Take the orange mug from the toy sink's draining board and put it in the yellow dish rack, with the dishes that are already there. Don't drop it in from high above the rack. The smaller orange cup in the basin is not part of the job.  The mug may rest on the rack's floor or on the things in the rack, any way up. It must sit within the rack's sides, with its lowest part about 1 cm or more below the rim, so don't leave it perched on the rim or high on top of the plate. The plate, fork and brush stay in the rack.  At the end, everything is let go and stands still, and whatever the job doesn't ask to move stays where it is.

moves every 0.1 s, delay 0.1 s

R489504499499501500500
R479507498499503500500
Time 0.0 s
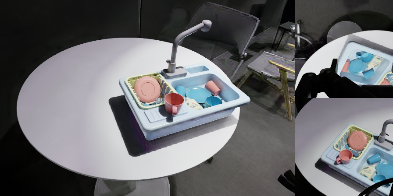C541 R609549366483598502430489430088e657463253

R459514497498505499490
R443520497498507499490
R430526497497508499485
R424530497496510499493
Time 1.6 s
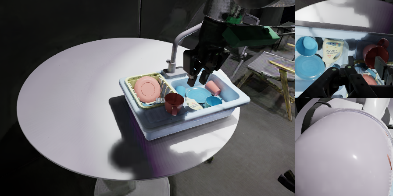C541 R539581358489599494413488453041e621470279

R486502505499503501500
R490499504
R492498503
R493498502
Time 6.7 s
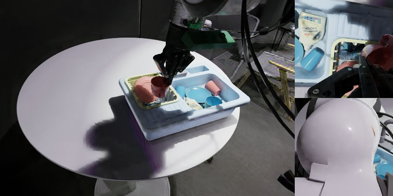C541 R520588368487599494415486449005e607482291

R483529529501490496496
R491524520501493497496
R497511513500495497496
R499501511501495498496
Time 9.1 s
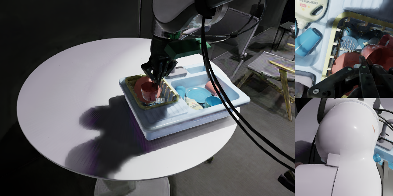C541 R514600377493599493420490440005e598495300

R496510502
R496509503
R496510503
R495510503
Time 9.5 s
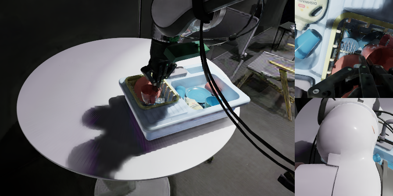C541 R514602377493599492420490441005e597496301

R495509503
R495510503
R496510503
R496510503
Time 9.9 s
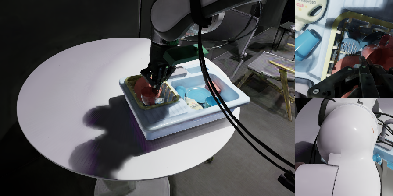C541 R514604377493599492420490441005e597497301

R496510503
R496511502
R496510502
R496510502
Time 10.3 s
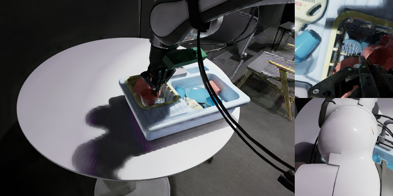C541 R514607377493599492420490441005e596498302

R496511502
R496510502
R500500500500500500496
hold
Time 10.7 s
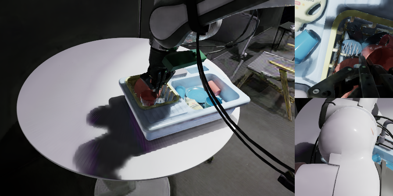C541 R514608377493599492420490440005e596499302

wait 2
R500500500500500500514
R500500500500500500513
R500499500500500500512
R500498500
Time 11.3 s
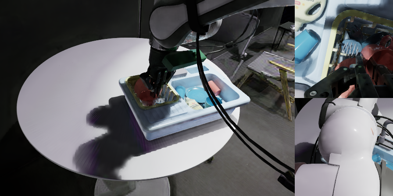C541 R514608377493599492420490440016e596499302

R501490501
R502481501
R504461503500500500509
R506444503500500500509
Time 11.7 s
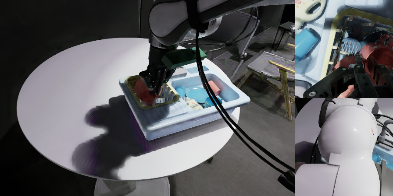C541 R513606377493599492420490440019e596498302

R508432503500500500524
R509428502500500500517
R508449500500500500514
R507472499500500500505
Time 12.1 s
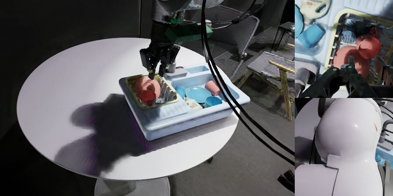C541 R514588379493599492421490440042e599494300

R506492499
R505502499
R504504499
R504503499
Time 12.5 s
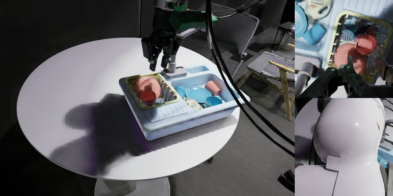C541 R515583379493599492421489440044e600492299

R504503499
R503502500
hold
hold
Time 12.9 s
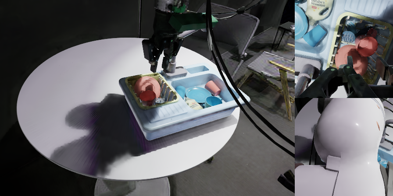C541 R515584379493599491420490440044e600492299

hold
hold
hold
hold
hold
